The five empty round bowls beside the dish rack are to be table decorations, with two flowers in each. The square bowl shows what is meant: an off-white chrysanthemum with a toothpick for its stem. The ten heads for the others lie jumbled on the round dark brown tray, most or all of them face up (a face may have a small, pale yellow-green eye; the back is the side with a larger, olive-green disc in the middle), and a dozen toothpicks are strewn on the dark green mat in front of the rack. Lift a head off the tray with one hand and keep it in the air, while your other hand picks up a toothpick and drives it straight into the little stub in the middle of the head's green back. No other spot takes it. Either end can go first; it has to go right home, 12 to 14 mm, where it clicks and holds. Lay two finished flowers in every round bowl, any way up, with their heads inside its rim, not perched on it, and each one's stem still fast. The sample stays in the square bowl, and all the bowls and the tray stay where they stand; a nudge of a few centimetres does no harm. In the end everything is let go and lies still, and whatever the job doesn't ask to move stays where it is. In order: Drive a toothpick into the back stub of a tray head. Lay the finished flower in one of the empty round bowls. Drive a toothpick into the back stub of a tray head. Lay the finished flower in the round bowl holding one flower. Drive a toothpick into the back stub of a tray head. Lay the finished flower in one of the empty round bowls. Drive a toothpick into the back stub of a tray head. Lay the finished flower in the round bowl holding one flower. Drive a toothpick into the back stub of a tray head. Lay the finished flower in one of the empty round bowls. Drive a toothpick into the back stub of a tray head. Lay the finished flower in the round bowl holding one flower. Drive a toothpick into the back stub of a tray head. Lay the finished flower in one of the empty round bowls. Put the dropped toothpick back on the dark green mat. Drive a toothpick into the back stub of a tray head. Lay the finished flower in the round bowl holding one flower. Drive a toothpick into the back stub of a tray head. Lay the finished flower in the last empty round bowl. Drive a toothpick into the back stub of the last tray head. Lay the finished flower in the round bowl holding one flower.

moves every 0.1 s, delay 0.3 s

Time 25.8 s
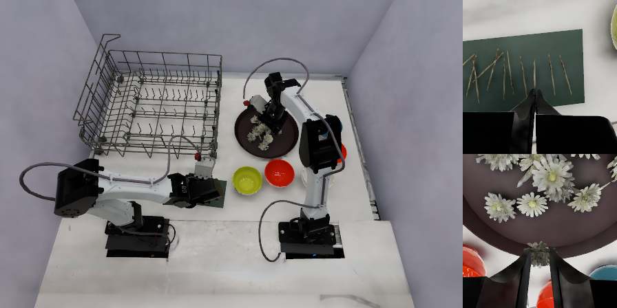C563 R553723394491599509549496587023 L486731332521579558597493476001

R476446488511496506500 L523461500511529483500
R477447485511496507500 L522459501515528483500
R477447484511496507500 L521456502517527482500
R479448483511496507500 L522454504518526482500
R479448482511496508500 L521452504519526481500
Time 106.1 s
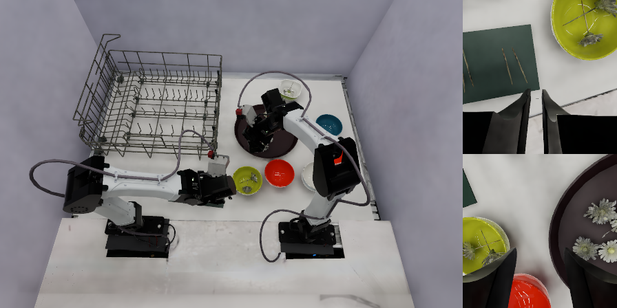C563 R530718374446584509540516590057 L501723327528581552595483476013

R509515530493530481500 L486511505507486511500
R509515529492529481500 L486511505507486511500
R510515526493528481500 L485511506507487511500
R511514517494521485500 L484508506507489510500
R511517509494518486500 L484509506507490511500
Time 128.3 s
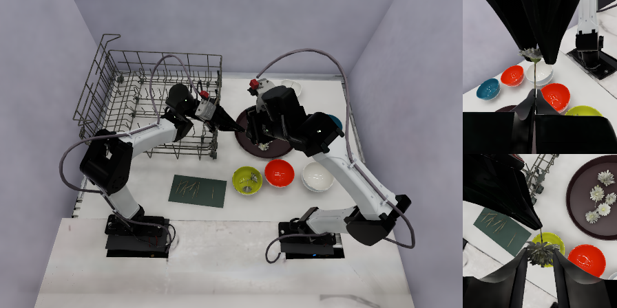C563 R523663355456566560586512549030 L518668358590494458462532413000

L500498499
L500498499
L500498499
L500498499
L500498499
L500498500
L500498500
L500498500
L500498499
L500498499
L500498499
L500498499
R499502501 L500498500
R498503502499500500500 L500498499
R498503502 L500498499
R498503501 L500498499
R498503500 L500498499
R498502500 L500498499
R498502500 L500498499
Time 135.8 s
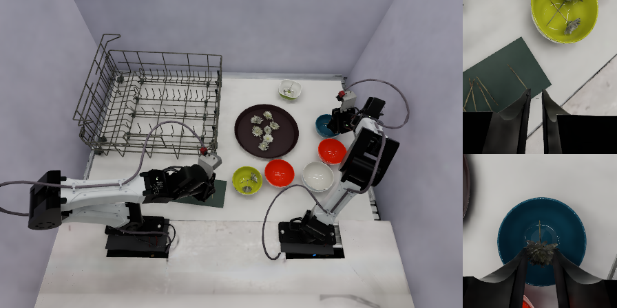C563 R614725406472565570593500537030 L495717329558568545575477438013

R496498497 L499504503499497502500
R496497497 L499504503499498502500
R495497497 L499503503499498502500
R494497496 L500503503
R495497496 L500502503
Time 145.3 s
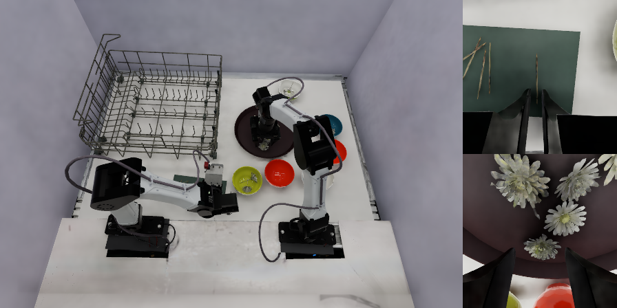C563 R544737387500599513600499510060 L492738330502575566600502495013

R502512493497499501500 L499503502
R502511493497499501500 L499503502
R502509494 L499503502
R502506497 L499502501
R501503499 L499502500
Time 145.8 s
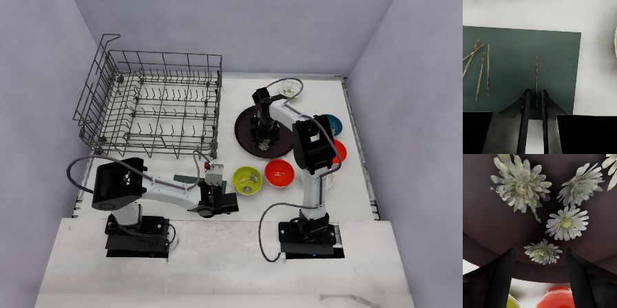C563 R544739387500599512600499510060 L492739331502575566600502494013

L499502499
L499502499
L499502499
L499502499
R500499500500500500494 L499502499499500499487
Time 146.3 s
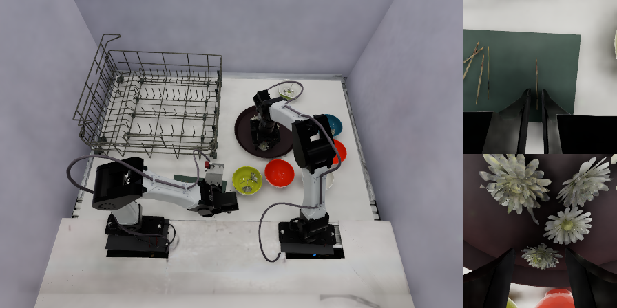C563 R544741386499599510599500510060 L493739331503575567600502494013

R500499500500500500494 L499502499499500499487
R500499500500500500488 L497502498499500500493
R500499500500500500488 L495502498
R500499500500500500488 L495502498
R500499500500500500488 L495502498
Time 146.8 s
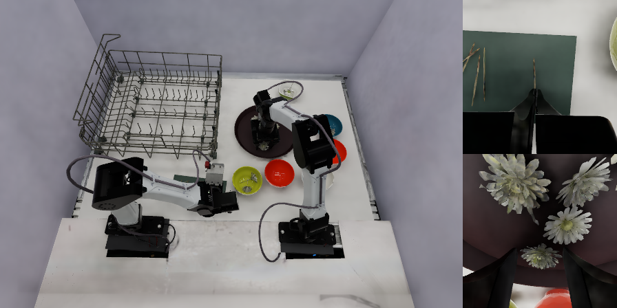C563 R544741386499599510599500510054 L494739332504574567600500493001

R499499500500500500488 L495502498
R499499500500500500488 L495502498
R499499500500500500488 L495502498
R499499500500500500488 L495502498
R499499500500500500488 L495502498
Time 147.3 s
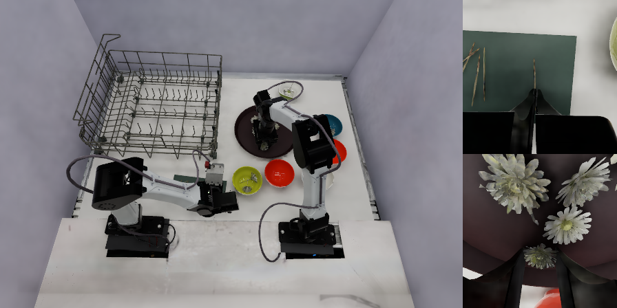C563 R544741386499599510599500511035 L494739332504574567600500493001

R499499500500500500488 L495502498
R500499500500500500488 L495502498
R500499500500500500494 L494502498
R500499500500500500494 L495502498
R499483500501499500494 L495490498498505501500
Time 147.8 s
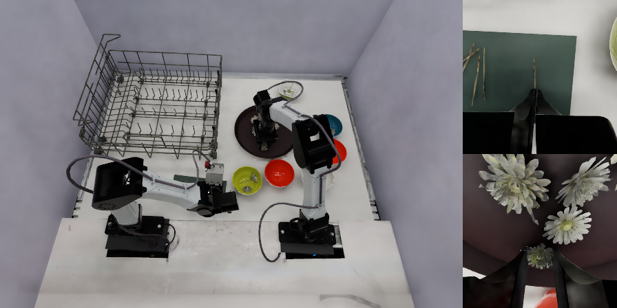C563 R544741386499599510599500511029 L494739332504574567600500493001

R498467500501499500504 L496478498498509501500
R495452499503496501500 L497470497497515498500
R492440501506494502500 L503464497497520494500
R487436499510489503500 L505467496496524491500
R484436496511486503500 L509471496495526489500
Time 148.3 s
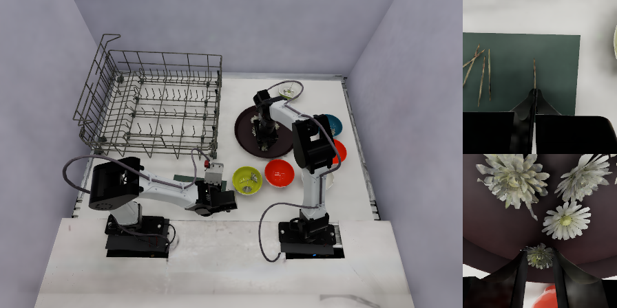C563 R545739385500600508599499511029 L492738332506575566599501490001

R482440493512483503500 L514473495495528487500
R482443493512482503500 L517473494495530486500
R484445492512482503500 L519470493499530485500
R484444492513482504500 L519468493502530485500
R485443490514482504500 L519465493508530484500
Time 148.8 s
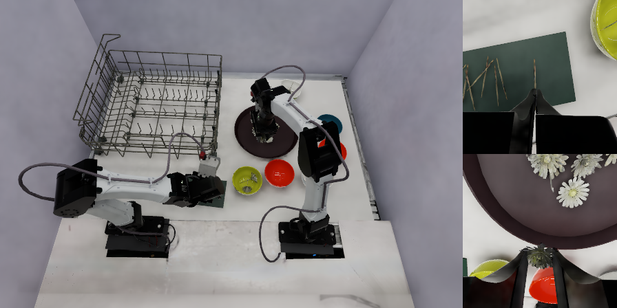C563 R540721384496598517597500523029 L490728332527577558594492467001

R485443489514481504500 L518463495511529484500
R486443487515481504500 L517462497514528483500
R487443486515481504500 L517460498516527483500
R489445484515482504500 L517458498517527482500
R489445483515482504500 L517457497517527482500
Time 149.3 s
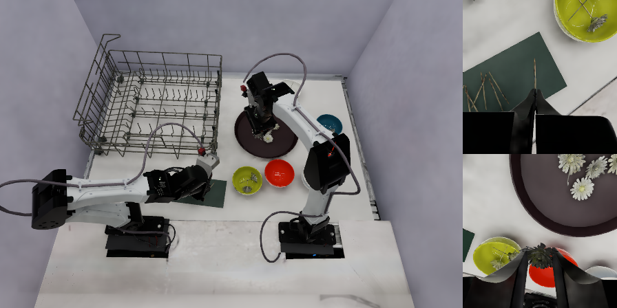C563 R535707380489596526591500541029 L491722332550571549580483443000

R490445482515482504500 L523452499516527480500
R491446481515482504500 L528448499515527479500
R493447479515482504500 L539440501513527477500
R495448478516482504500 L547433501511528474500
R496461484512487503500 L542440499509523478500
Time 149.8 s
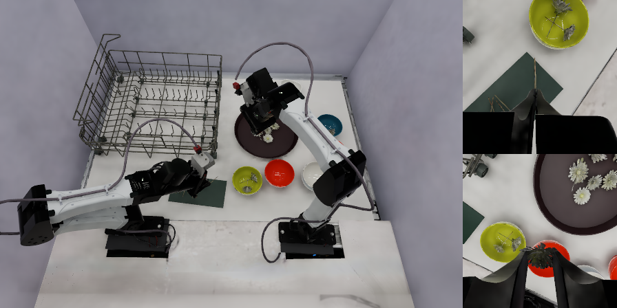C563 R530690374479591536580496559029 L492713333571555543560484422000

R497461483513487504500 L545430501510523475500
R497460482513487504500 L545423502511523473500
R498468486511489503500 L538432502509519477500
R499462483513488504500 L536430505511520476500
R500459481514487505500 L534429503513523476500
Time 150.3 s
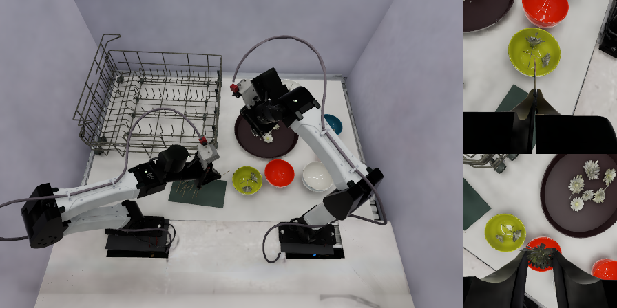C563 R529675366469585543568488573029 L502702336588539527537480409000

R501455476515485505500 L535426508516525474500
R502451472517483505500 L533424510518527474500
R504451471518483506500 L527428508521528475500
R506454471517483505500 L521431507523529476500
R504462475517484505500 L515439507525529478500
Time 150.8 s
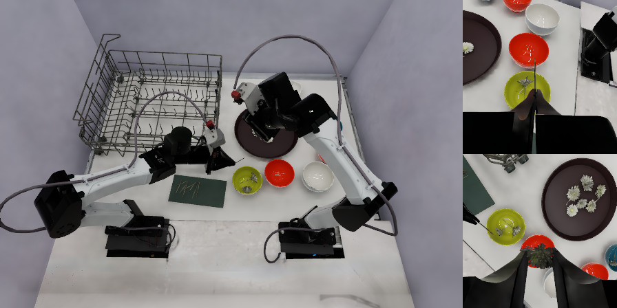C563 R529665358460579547556481580029 L514689343597520513517481403000

R502468480516484504500 L510446506526529480500
R495482489516483504500 L504456506527529483500
R491493498515483504500 L499463505528528485500
R488500504512487503500 L497469500524522488500
R484499510511489504500 L497474496520519490500
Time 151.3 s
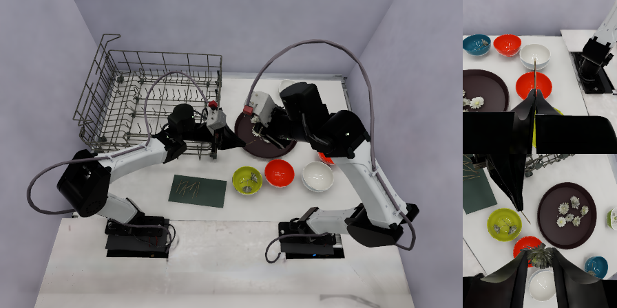C563 R532652348448569551543470585029 L520677352600502493493494400000

R483496514511491506500 L497477493517516492500
R484497514510493506500 L498479496515514493500
R487496513509494506500 L497483498513511494500
R487492512509494506500 L498484499512509495500
R488492512509495506500 L498485499511509495500
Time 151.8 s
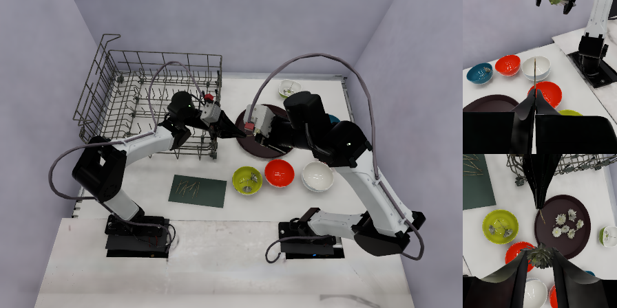C563 R530655346441565548529462588029 L520672356595494470472516406000

R488494512509495506500 L499484500511508496500
R489495511508496506500 L499486500510508496500
R491492509507497506500 L499487498508506497500
R492489508507498506500 L500487497506505497500
R493488506506498505500 L500487497505504498500
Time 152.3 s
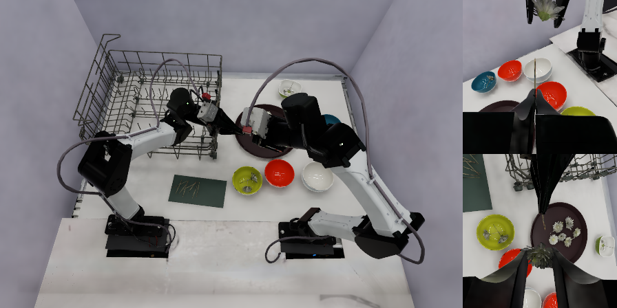C563 R528658348437562547524459588029 L519671358593494463466526410000

R495489506506499505500 L500488497504504498500
R495490505505499504500 L501488497504504499500
R495490505505499504500 L501490498503503499500
R496491505504499504500 L500494498
R497493504503499503500
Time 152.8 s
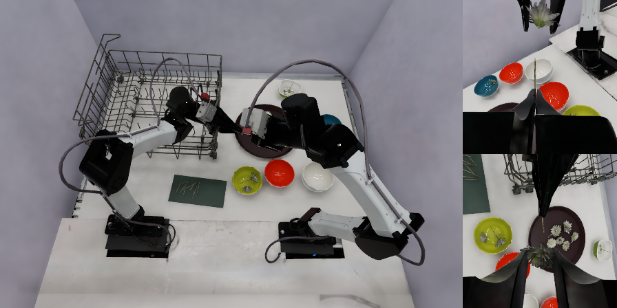C563 R527658349436561547523457587029 L519670358591494460463530412000

R498497502 L500502498
hold
hold
hold
hold
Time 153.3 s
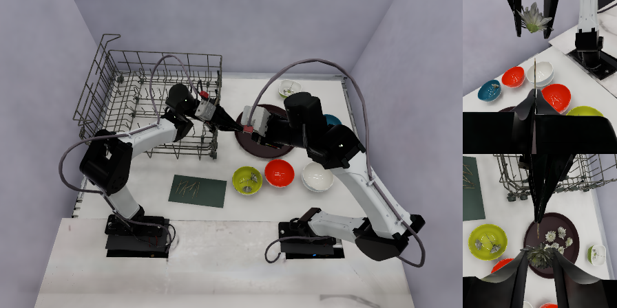C563 R526656350433556549524454586029 L519667357590494457462534414000

hold
hold
hold
R501501500494505503500
R501501500488510507500
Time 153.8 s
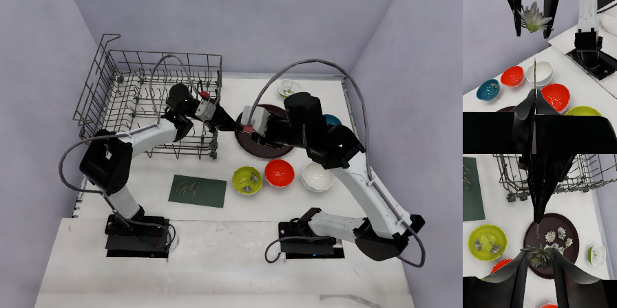C563 R526656351433556549524454586029 L519667357590494457461533414000

R500502500483514511500
R500502500479517513500
R499501500478518514500
R499499500477518515500
R499497499477518516500
R499496499477518516500
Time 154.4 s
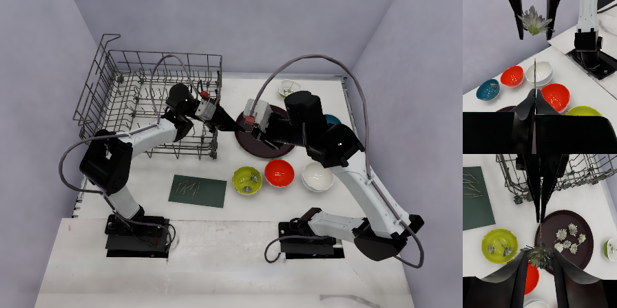C563 R526657351434557549537468587029 L519668357590494457461532414000

R498497498477518516500
R497497498477518516500
R497498499477518516500
R497498500477518516500
R496499501476518516500
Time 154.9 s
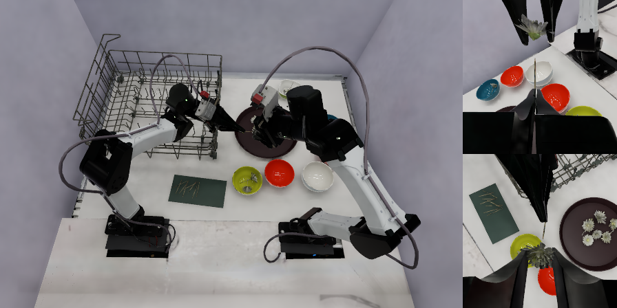C563 R526658351434558549557497582029 L519668357590494457461532414000

R496500501476518516500
R495501501476518516500
R495502501477518515500
R495502501482514511500
R496503501488509507500
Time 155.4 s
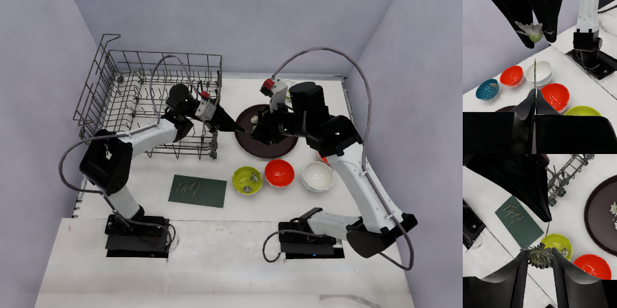C563 R526659352434558548571527565029 L518668357590494457461532414000

R497503502492505504500
R498503503495503502500
R499503503496502501500
R499503503497502501500
R499502503
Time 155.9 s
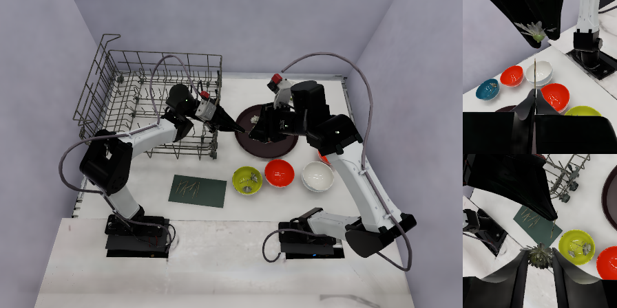C563 R525658351434558547574543551029 L519668357590494458462532413000

hold
hold
hold
hold
hold
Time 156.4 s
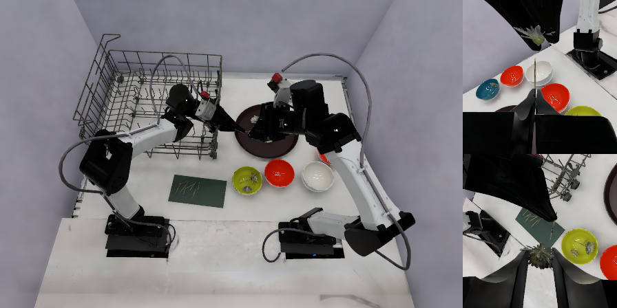C563 R524659352434559547575546548029 L519668357590494458462532413000

R501501502502500501500
R503503504503500501500
R503503504
R502499501503500501500
R501494498504499501500
R501494497503499501500
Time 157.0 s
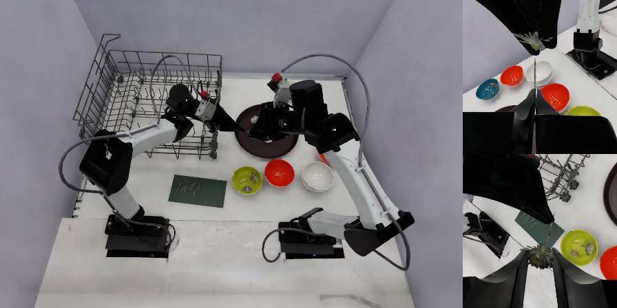C563 R525661353434559547575546547029 L519668357590494458462532413000

R501495496503499501500
R501496496
R501497497
R500498498
hold
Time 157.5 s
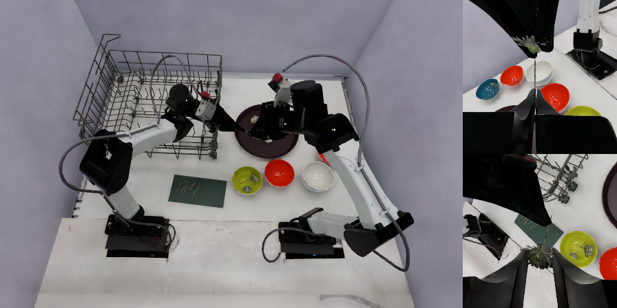C563 R525661354434558548575546547029 L519668357590494458462532413000

hold
hold
R499503502499500499500
R499505503498500499500
R498507504497500498500
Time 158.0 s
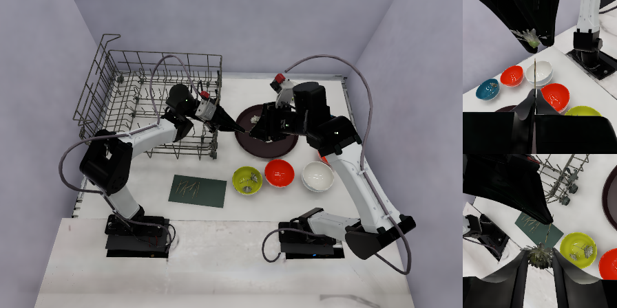C563 R525660353433557549575546548029 L519668357590494458462532413000

R498508505497500498500
R497509505496500498500
R498508505497500498500
R498507504497500498500
R498508504497500498500
R497508505497500498500
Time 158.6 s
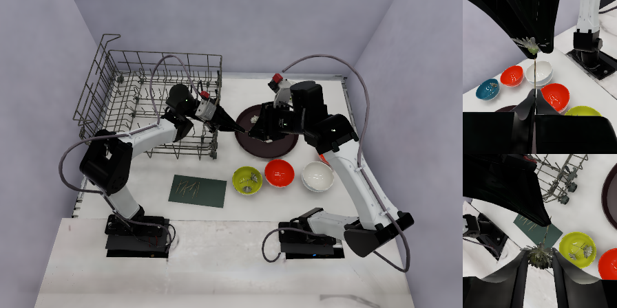C563 R525661354434558548575546548029 L519668357590494458462532413000

R497508506497500498500
R497507505497500498500
R498505504
R499503503 L500498500
R499503503 L500497501
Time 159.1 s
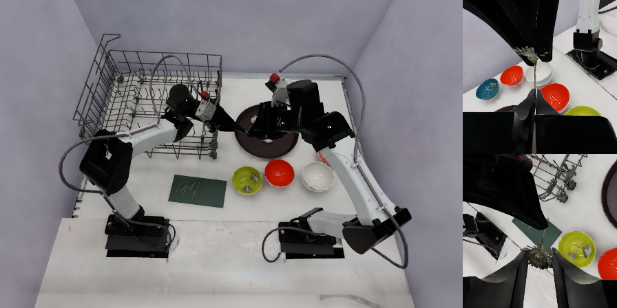C563 R524664355435560546576546547029 L518668357590494458462532413000

R499503502 L500498501
R499502502 L501498500
R500501502 L501497500
R500501501 L502497499
L502497499
L502497498
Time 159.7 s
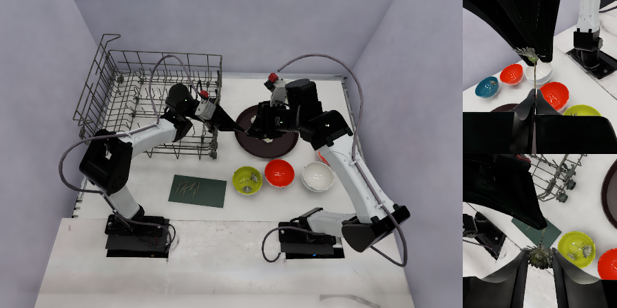C563 R524664356435561546576546546029 L518668358591494459462530413000

L502497499
R502499499500500499490 L502497499
R503497499501500499490 L502497499
R504495498 L502497499
R505493497 L501497499
R505491496 L501497500
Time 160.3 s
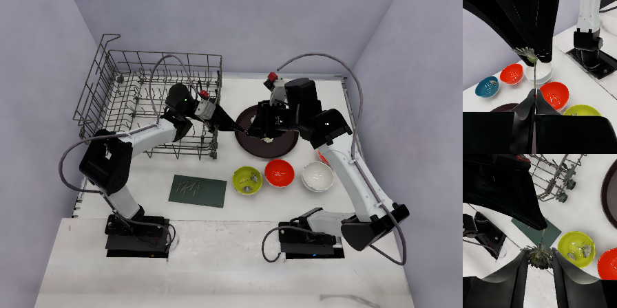C563 R524664356435562545576546546028 L518668358591494459462530413000

R505490495
R505489493 L499501502
R506489492 L498502502
R506488492 L498504503
R507487491 L498504503
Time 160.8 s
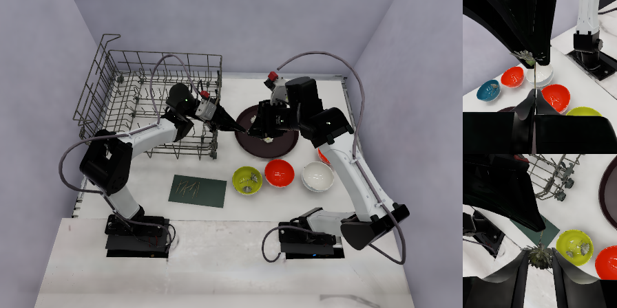C563 R524663356436562545577544547028 L519667357590494457462533414000

R506487492 L498504503
R506487492 L498505502
R506488492503500502490 L498505502
R505488493503500502490 L498505502
R505488493503500502490 L498505502
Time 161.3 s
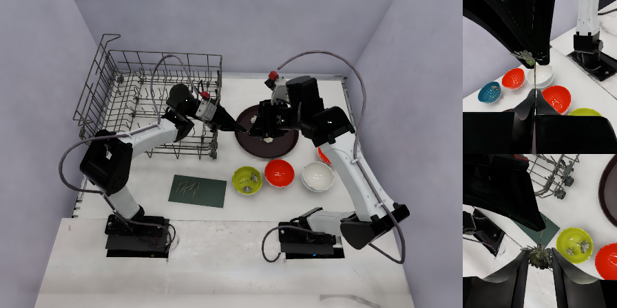C563 R525663355437563544577544546028 L519666357590493457461534414000

R505488493503500502490 L498505502
R505488493503500502490 L498504502
R505488494503500502490 L498504501
R503492496 L499503500
L501502496
R496506503 L502502495
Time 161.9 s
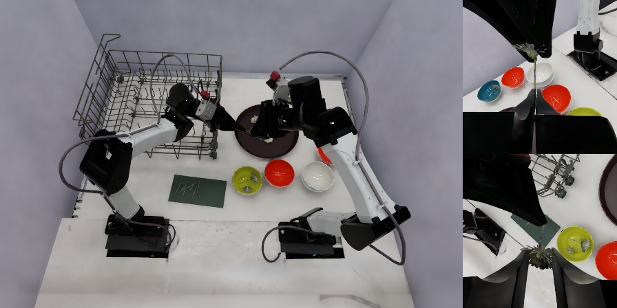C563 R525662354436563544577545546028 L519667357590494457462533414000

R496507504 L502501496
R496507504 L501500497
R497505504 L501499498
R498503502 L501499498
R499502501 L501499498
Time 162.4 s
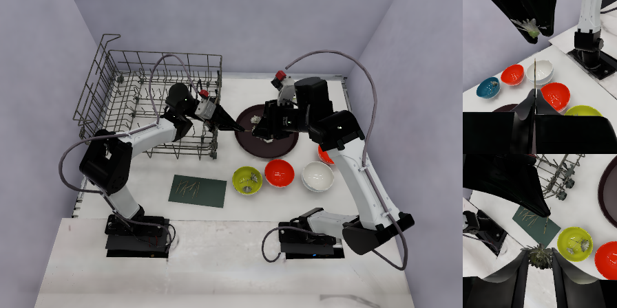C563 R527658353436561547576544547028 L518668358591494459462531413000

L501499498
L501499498
hold
hold
hold
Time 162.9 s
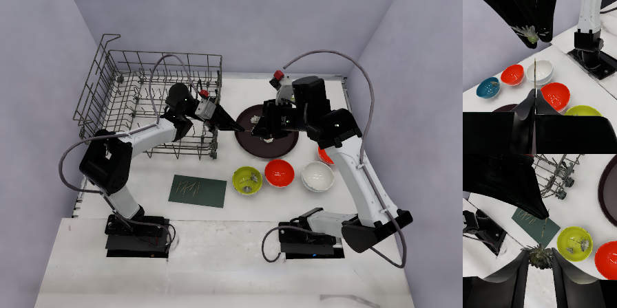C563 R527659353436561546576544547028 L518668358591494459462531413000

hold
hold
hold
R497499499501500501505
R494500498501499503500
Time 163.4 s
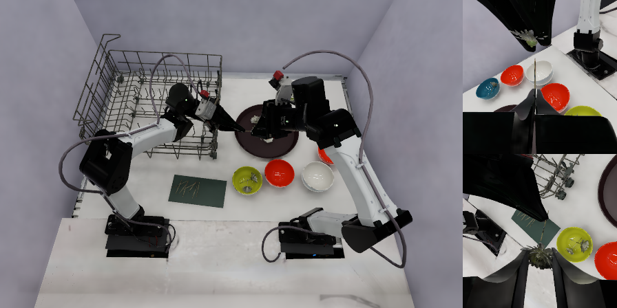C563 R526660354436561546576544547028 L518668358591494458462531413000

R493500498501498504500
R494499498501499503500
R496496499501499503500
R497496499
R498497498
R499498498
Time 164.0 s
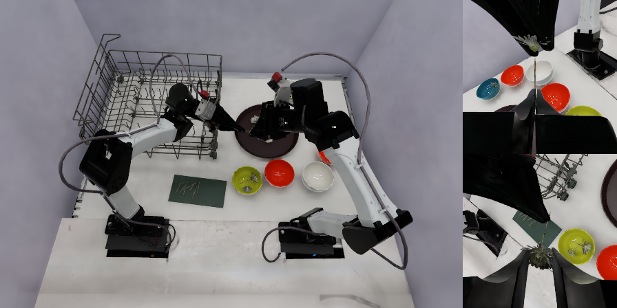C563 R525661354434560546575545548028 L518668358591494458462532413000

R499498498
R499499499
R499500499
hold
hold
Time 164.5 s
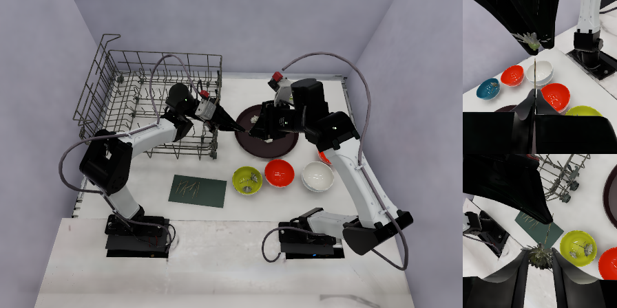C563 R525660353433559546574546549028 L518668358591494458462532413000

hold
R500502501
R500503502499500499500
R499505503498500499500
R498506504
R498507505497500498500
R497509506497500498500
R497510507496500498500
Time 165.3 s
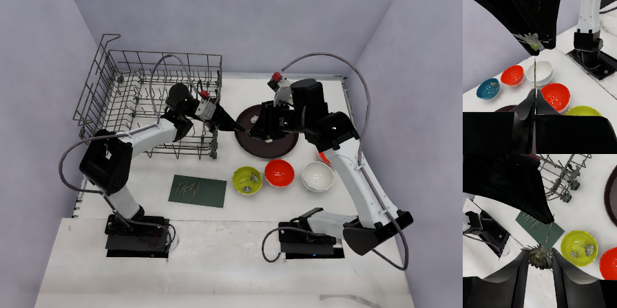C563 R524660353433559546574547549028 L518668358591494458462532413000

R497509506497500498500
R497508506497500498500
R497509507497500498500
R497507506497500498500
R498505505
R499504504
